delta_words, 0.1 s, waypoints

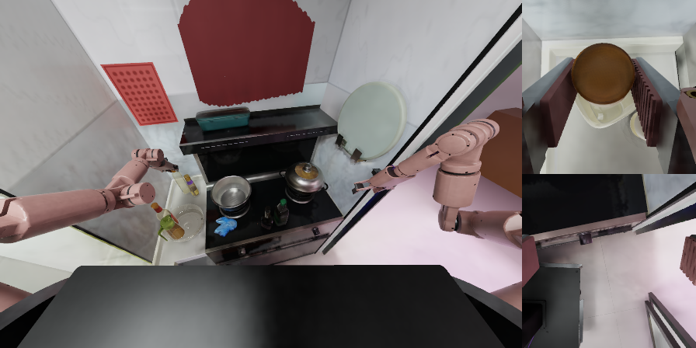R 436 507 378, 0 95 30, 100 -1 4, 81. L -572 670 677, -12 83 55, 98 0 20, 33. Base. Camera 904, 0 72 69, 100 0 0

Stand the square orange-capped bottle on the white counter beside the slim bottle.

R right 0 tipaway 0 L left 1 down 10 near 2 tipnear 1 tipleft 1 close 33 B500500500
